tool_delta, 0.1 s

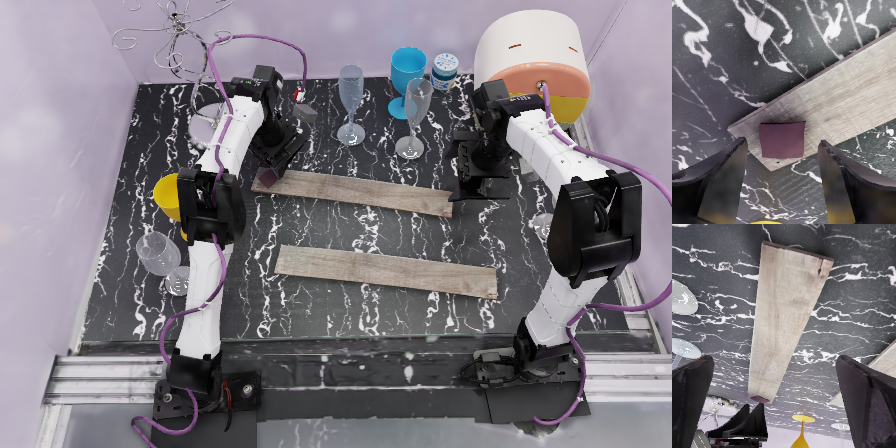R 220 847 563, -7 98 16, 0 16 -99, 91. L -172 921 651, 16 98 14, 72 -2 -70, 54. Camera 962, -3 88 47, 100 3 0

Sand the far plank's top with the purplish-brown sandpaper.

R507522531483495520501 L502500496501501500499
